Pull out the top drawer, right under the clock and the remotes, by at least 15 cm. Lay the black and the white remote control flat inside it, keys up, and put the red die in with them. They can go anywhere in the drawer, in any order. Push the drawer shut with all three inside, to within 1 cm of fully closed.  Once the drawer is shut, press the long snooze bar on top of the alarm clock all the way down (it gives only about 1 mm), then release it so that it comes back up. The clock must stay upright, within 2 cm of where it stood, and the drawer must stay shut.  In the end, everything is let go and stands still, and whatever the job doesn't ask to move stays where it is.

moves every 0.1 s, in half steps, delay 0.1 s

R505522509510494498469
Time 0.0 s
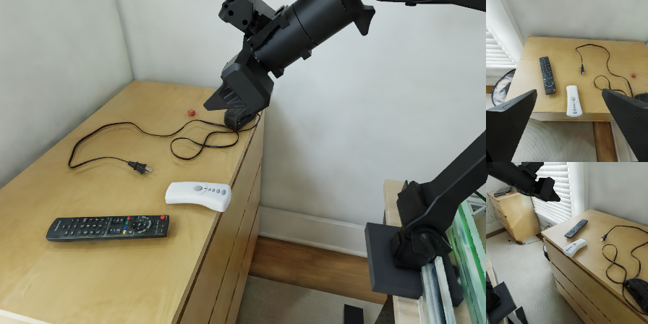C538 R491549356425564517519497598087

R510544516519486495470
R519578531536476490485
R524600540546468488507
R527616547551464487500
R529618544552462486500
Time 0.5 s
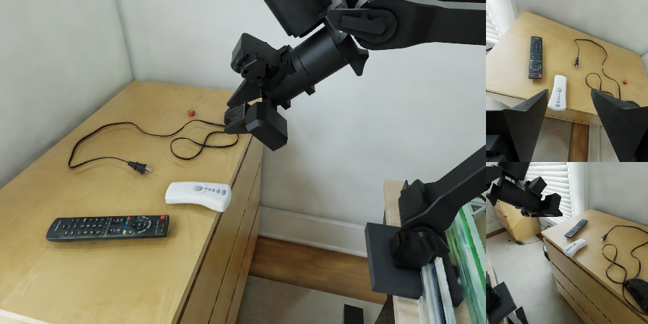C538 R495564362427565520504475597056

R528618545554464487500
R529616547554464487500
R528618545554462487500
R528618545554462487500
R528618545554464487500
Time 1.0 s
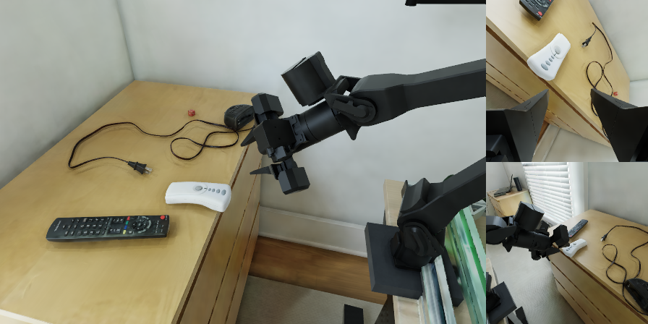C538 R504595374427564524469438572055

R528616545552464486500
R524600540546468488500
R521584535540472491500
R512558523528480494500
R509540515519486495500
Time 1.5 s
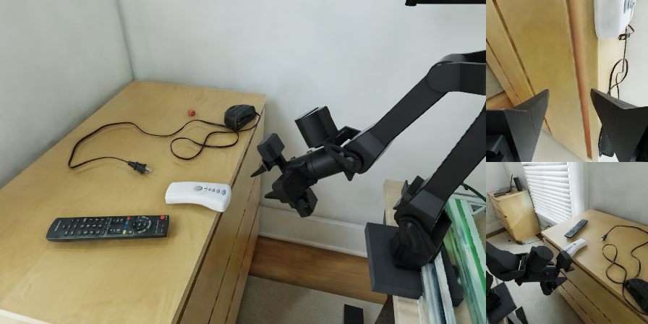C538 R512623386425561527445421527055

R502518507510494498500
R502506501
hold
hold
hold
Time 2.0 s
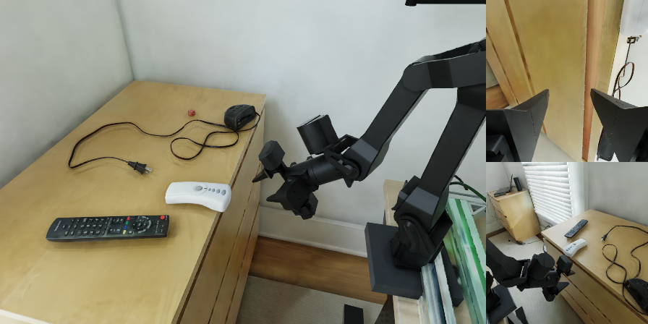C538 R513627387425560527443420520055

R471510507
R442520515500498500500
R439526515
R453528511
R469526506
R477516507
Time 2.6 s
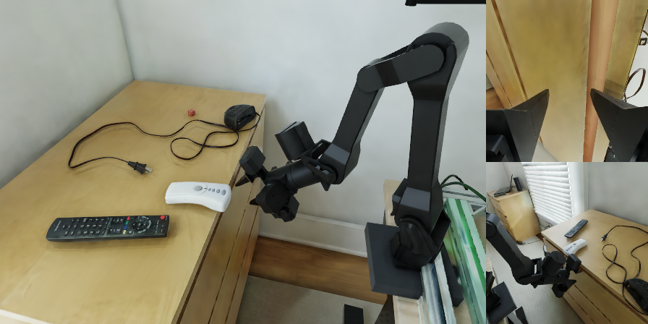C538 R502633390425561526442421519055

R485512506
R488510503
R493516502
R499522502
R510520498498500499500
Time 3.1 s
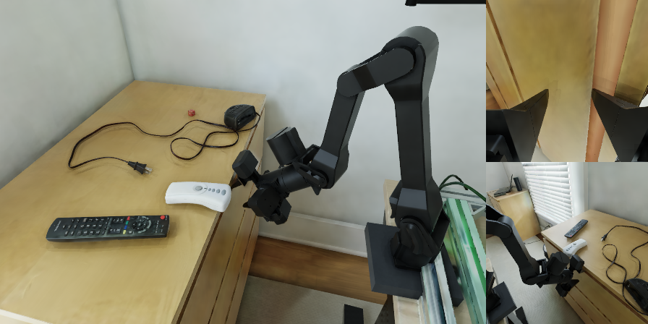C538 R499636391425560527443420519056

R518516494497500495500
R529512490495500491500
R536508490496500489500
R539504490494500485500
R537500489494500482500
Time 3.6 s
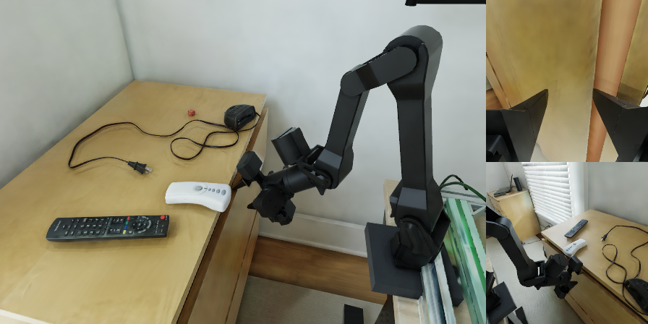C538 R502636390426562526441421519057

R525486492493502484500
R511472496493502484500
R486480502494500485500
R467492507496500486500
R469508506497500488500
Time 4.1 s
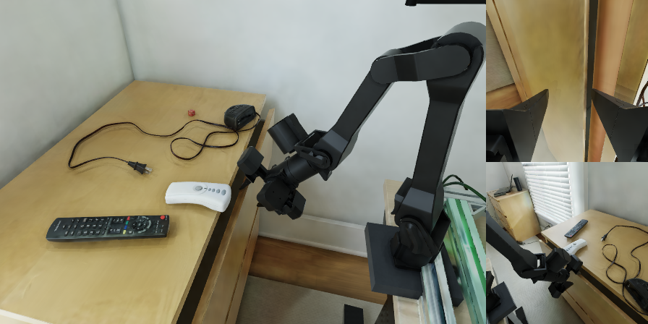C538 R506634389437574522430433524056

R483518505496500489500
R499522502496500492500
R507518498496500492500
R515508497496500489500
R522502495496500486500
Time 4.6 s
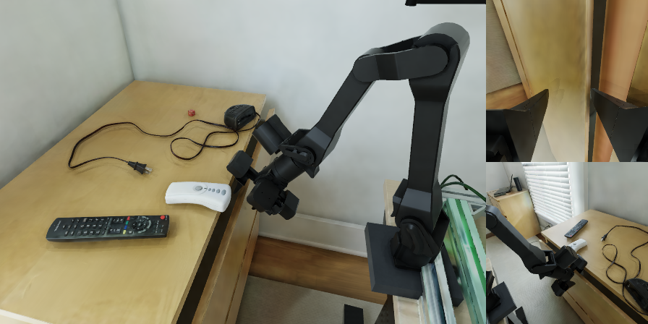C538 R504637389444580519424440527056

R526498493497500488500
R535500492496500489500
R550502489496500486500
R561504485494500482500
R575502480492500478500
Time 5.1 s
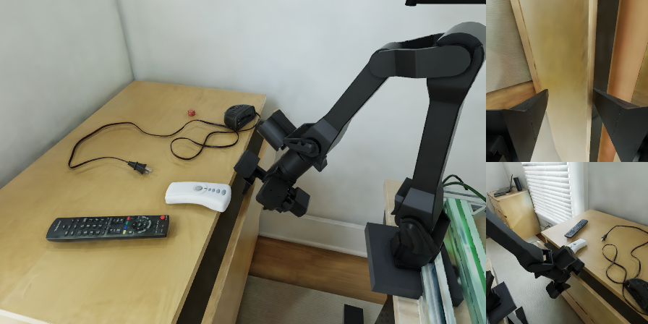C538 R512636387451585517419448527057

R584500478492500475500
R597502475491500473500
R601502473490500471500
R604500473488500470500
R607500473488500470500
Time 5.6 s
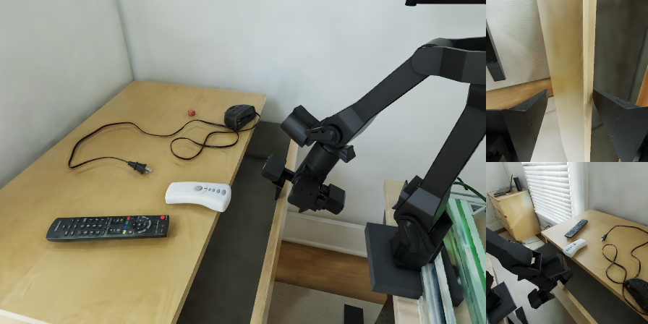C538 R533634382469594510410467530057

R600500475490502471500
R592500474491500473500
R576500479492500478500
R562498483494500482500
R543500488494500488500
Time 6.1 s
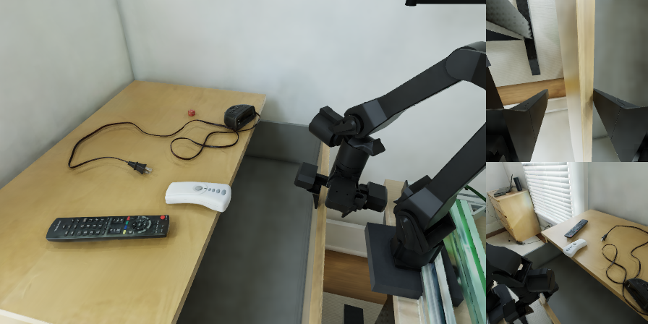C538 R555633376490599502406490532057

R530500491496500492500
R515500497
R504500498
hold
hold
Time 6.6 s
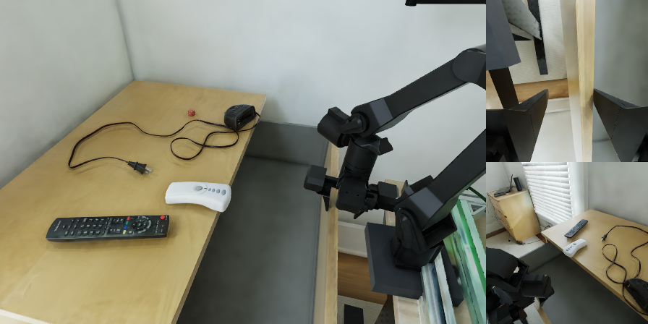C538 R560633375494600500405494532057

hold
hold
R500476500
R500452500
R494416498
R488392498
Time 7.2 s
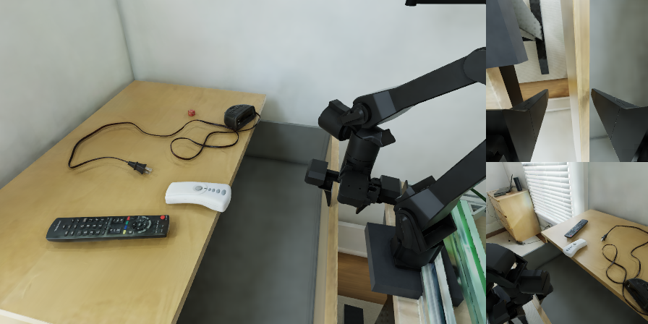C538 R560626375495600500405495532057

R452402490497516503517
R423426474492530507517
R395446465491542511508
R385454461490544512500
R379460459488542511500
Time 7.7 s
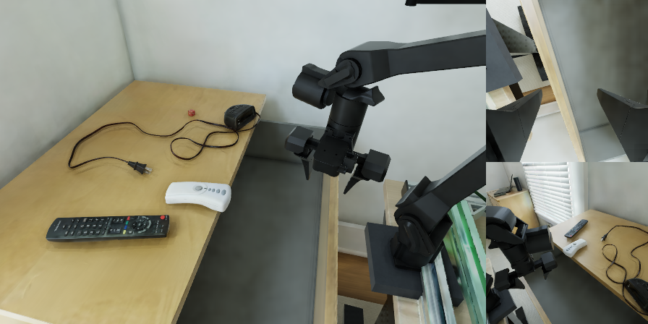C538 R544607370492600497414494551073

R379460459488544511500
R376464460488544511500
R375470461490546510500
R374476466490542510500
R374482466492536509500
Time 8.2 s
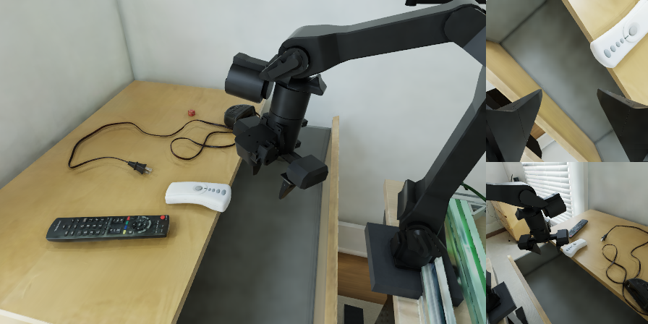C538 R512599360482598495441493581073

R373492467492532509500
R370498467492532509500
R370502470491532508500
R369502472492532507500
R369504472494532508500
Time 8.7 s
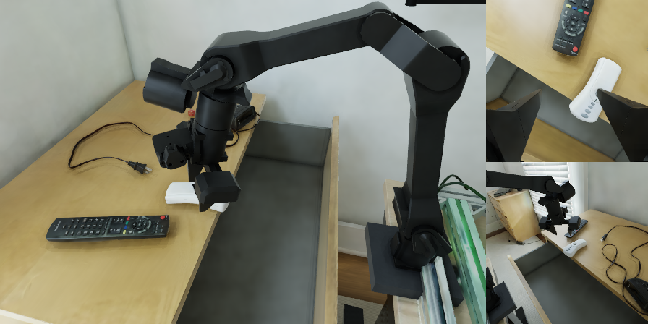C538 R479598352474597496467495594073

R372502471492532509500
R388502474494526508500
R402502478495522506500
R433502485496516505500
R455500489497512503500
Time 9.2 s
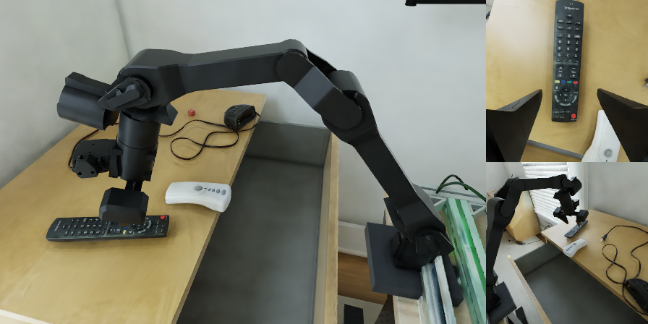C538 R451601346469595499490498599073

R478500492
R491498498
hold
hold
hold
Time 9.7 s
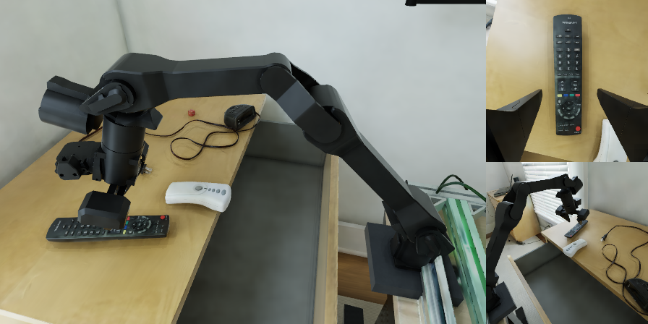C538 R446601345468595500494499600073

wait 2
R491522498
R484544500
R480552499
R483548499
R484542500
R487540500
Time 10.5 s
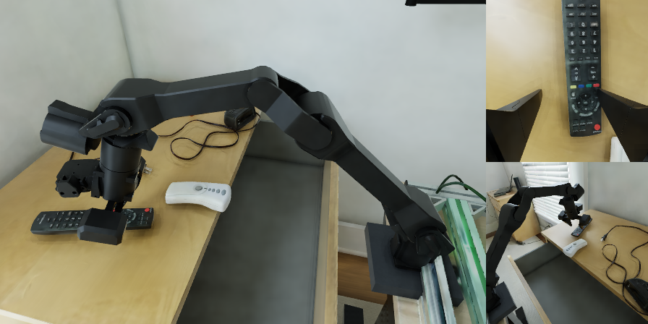C538 R443610345468595500494498600073

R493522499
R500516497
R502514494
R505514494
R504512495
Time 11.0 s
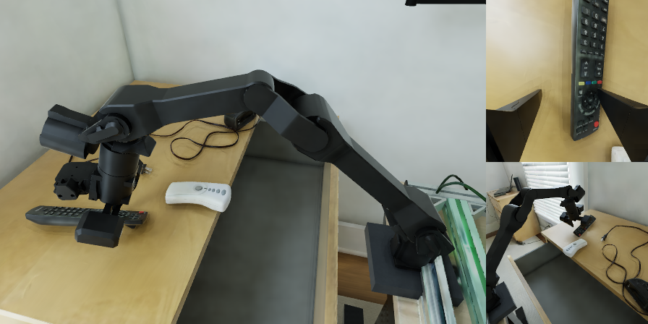C538 R441612346466594501495497600074

R504514495
R504514495
R504514495
R505514494
R505506494
R505498497
R504492495
R502488494
R500484497
R497482500
R485470509499500514500
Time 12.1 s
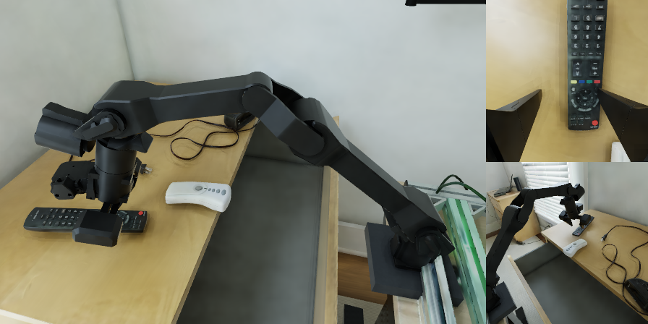C538 R441610345468595500494498600074

R473462514497500529500
R469464516498500532500
R473468514499500527500
R487482507499498514500
R496494502
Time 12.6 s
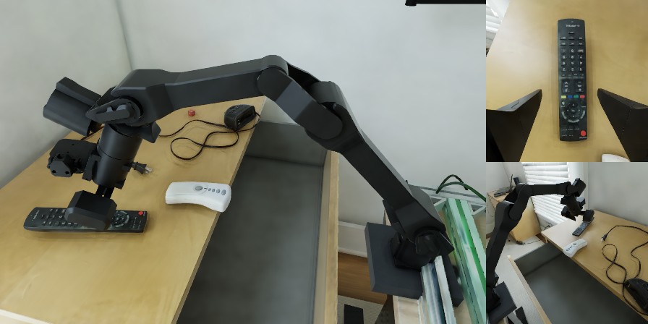C538 R435602348450587499495498600074

hold
hold
hold
R490520502
R480540509
R474546507
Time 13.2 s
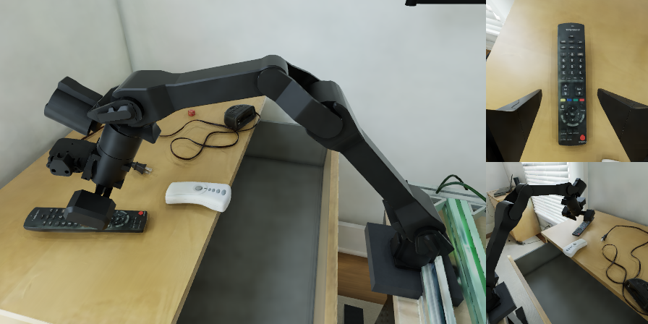C538 R434604348449586498494499600074

R472544506
R474534500
R478532498
R488518498
R496506499
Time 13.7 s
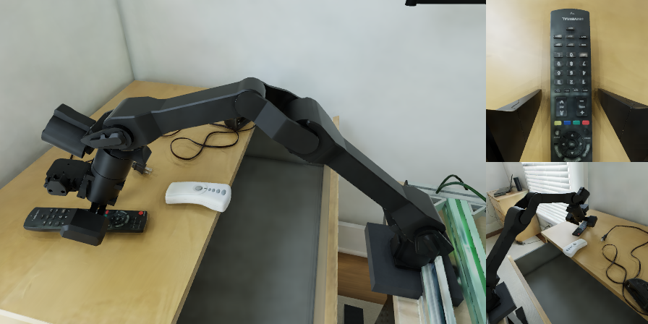C538 R428614349449586498494499600074

hold
hold
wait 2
R500500500500500500460
R499498502500502500460
R500500500500500500460
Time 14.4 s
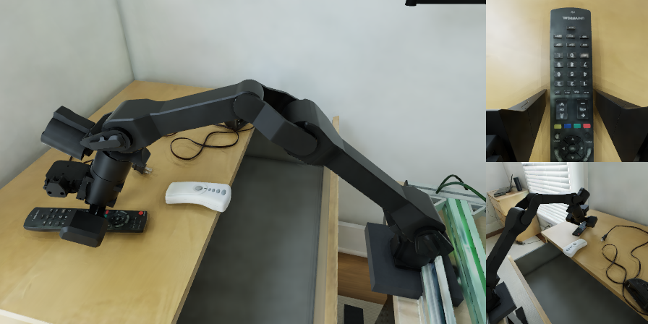C538 R428615349449586498494499600052

R500500500500500500460
R500502500500500500460
R500500500500500500460
R511476499
R519450495
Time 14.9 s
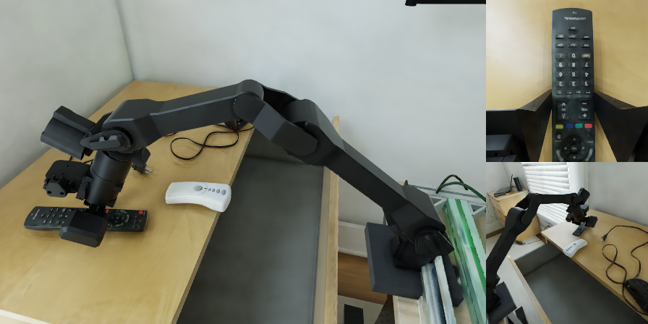C538 R428614349449586498494499600044

R546428491501498498490
R568418485501496498490
R602448479502488494490
R626480478502480491490
R638500475503476490490
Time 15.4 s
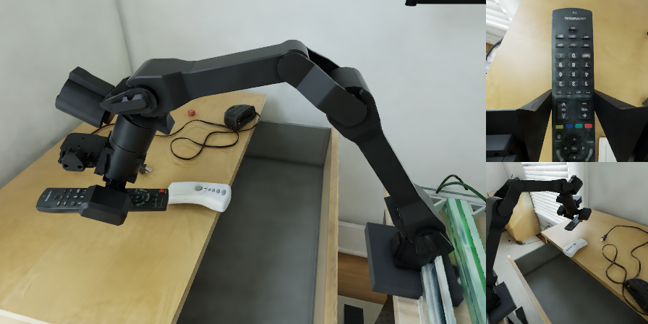C538 R445599346452588496488498599044

R638500475503476490490
R638498475503476490490
R638500475502476491490
R638498475502476491490
R638498475503476490490
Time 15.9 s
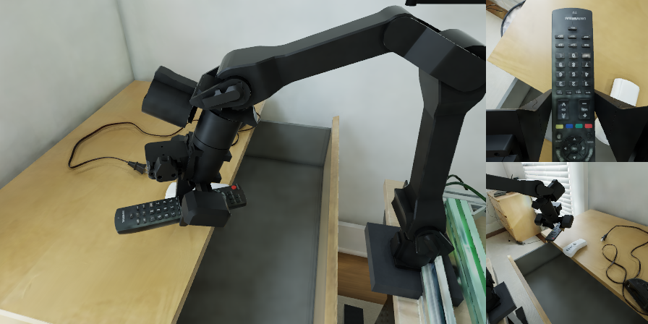C538 R480597340461591488468498595044

R634504477503476490490
R628510477503476490490
R601536483502482491490
R574560488502486494490
R535596495501494498490
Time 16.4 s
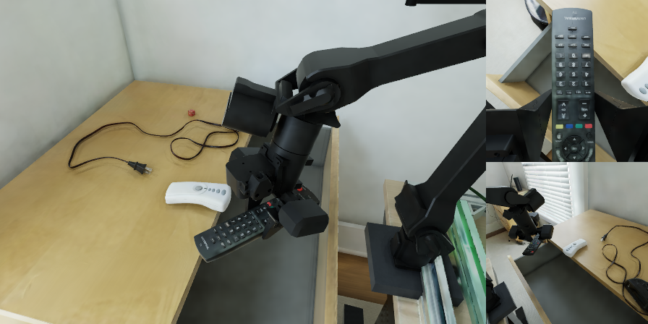C538 R511601335471594484450500587044

R507618498
R492634501
R488636503
R479636504497500503490
R471634507495500506490
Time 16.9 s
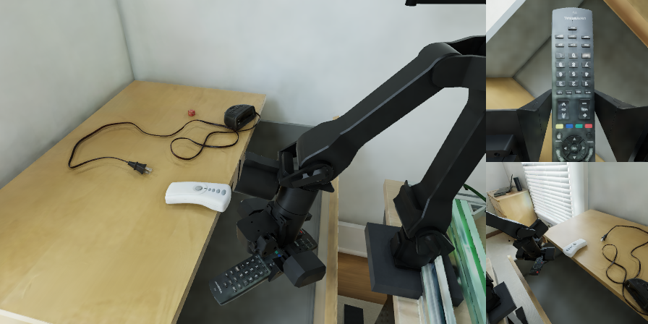C538 R512631334471594483449499586044

R457630509490500515490
R448626510488500521490
R451608510488500521490
R457592509489500517490
R469564506494500511490
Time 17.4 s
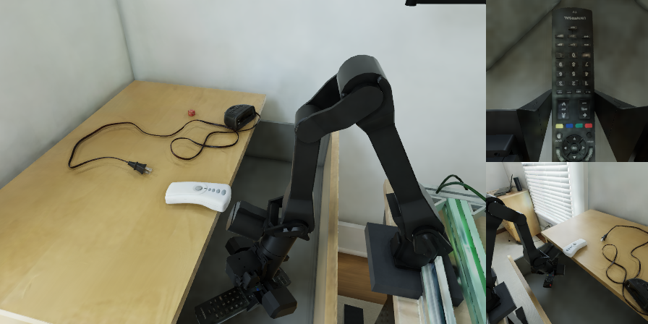C538 R502661337459588476450500586044

R481544505497500507490
R493532502
R497526500
R498514499
R498504499
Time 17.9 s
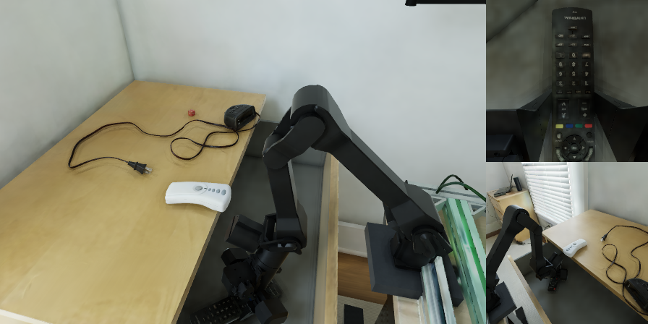C538 R499671337455585474450500586044

hold
hold
hold
R500500500500500500524
R500500500500500500524
R500500500500498500523
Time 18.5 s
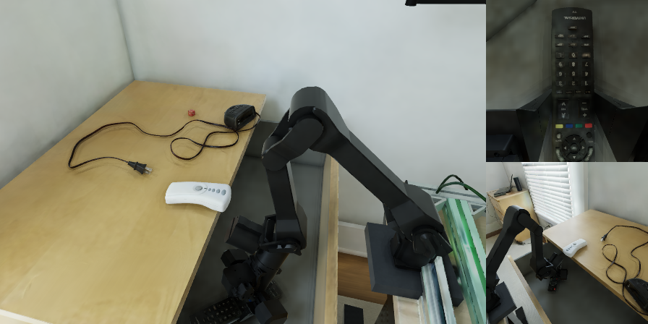C538 R499672337455585474449500586044

hold
hold
hold
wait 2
R511478506
R524458512
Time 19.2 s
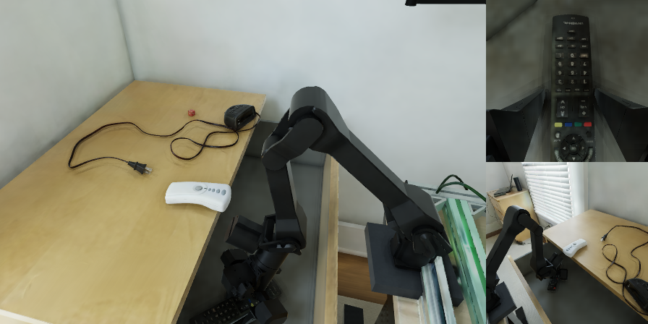C538 R499671337455585474449499586067

R538420510501510496500
R549394503501518493500
R549378493502524488500
R546374491503528487500
R536370493502526488511
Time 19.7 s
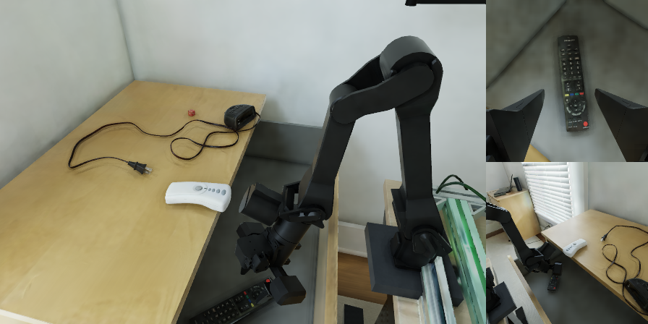C538 R508647338456588480460501591067

R528368500500526490511
R517366508502522491505
R513366513502520491500
R500376526503520493500
R491390531502520491500
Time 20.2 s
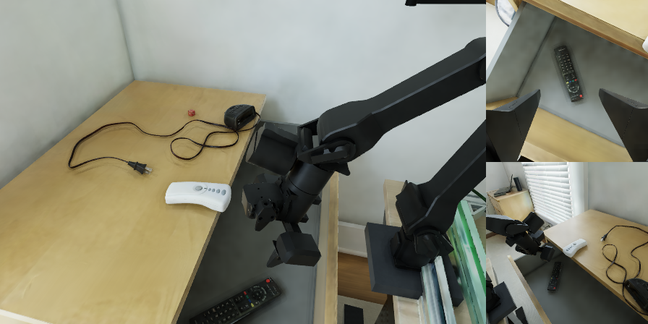C538 R512617339460591490478501598078

R469416545502524491500
R453436555502526491500
R431466570502528491500
R417488582502530491500
R416502579502528491500
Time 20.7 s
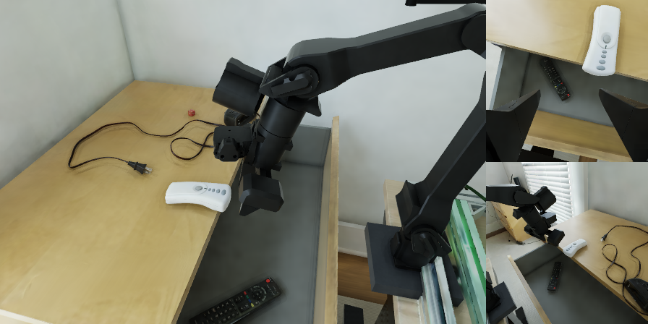C538 R502598351466594499498501600078

R425506571502524491500
R446506551501516493500
R462504534501512496500
R483502515500506497500
R495502506
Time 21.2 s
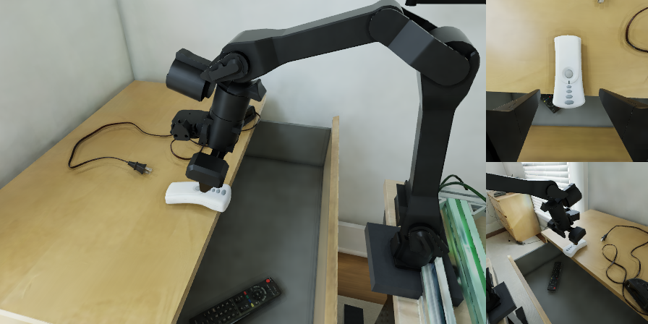C538 R485599367473596506517499598078

R500502500
hold
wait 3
R488520503
R475542506
R472552506
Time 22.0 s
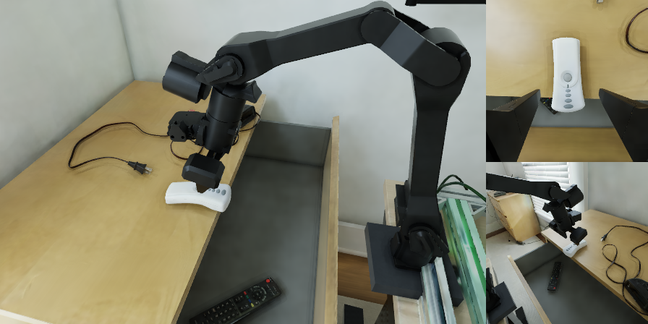C538 R484601367473596506518499598078

R476550504
R483546502
R488542503
R494524501
R497506500
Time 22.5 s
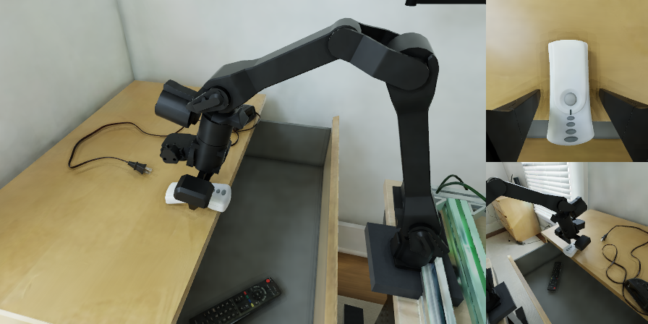C538 R478613368473596506517499598078

hold
hold
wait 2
R502500501500502500460
R500500500500500500460
R500500500500500500460
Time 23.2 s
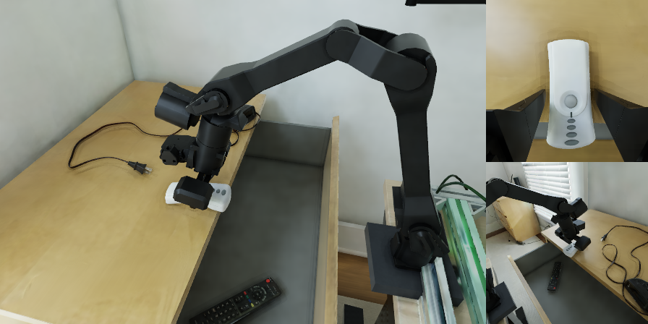C538 R478614368473596506518499598057

R500500500500500500460
R499500502500500500460
R500500500500500500460
R510478498
R519456495
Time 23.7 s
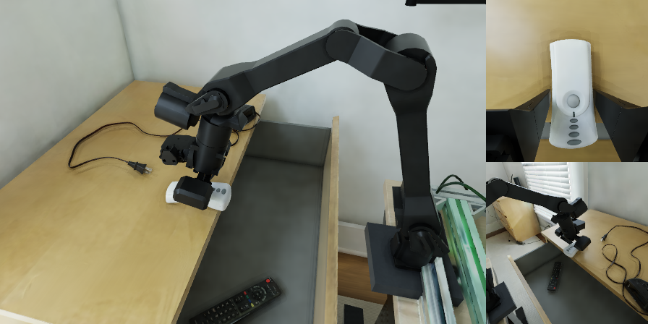C538 R479613368474596506518499598051

R547434496
R567426500
R597452511
R617480520
R626502524
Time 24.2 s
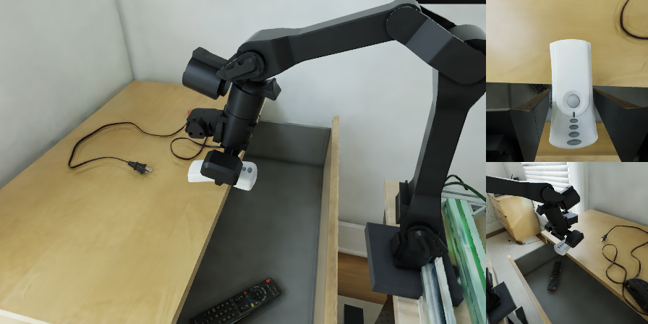C538 R491600368473596506518499598051

R622506524
R597532519
R574554516
R538588510
R512608507
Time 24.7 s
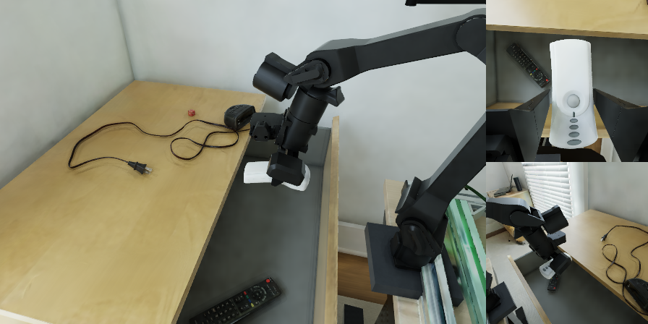C538 R519607374473596506518499598051

R493626502
R489630504
R481630505
R478630505
R472628506
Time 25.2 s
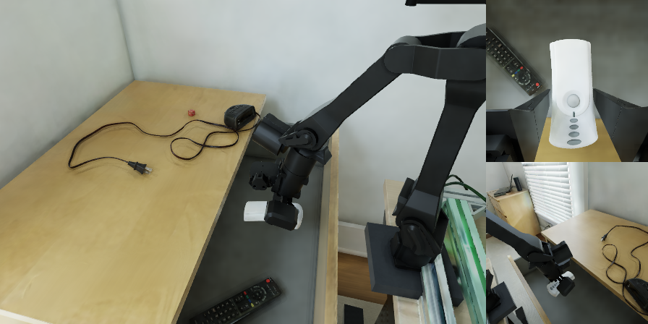C538 R518638375473596505518499598051

R471626507
R471606507
R474588507
R483562505
R490544502
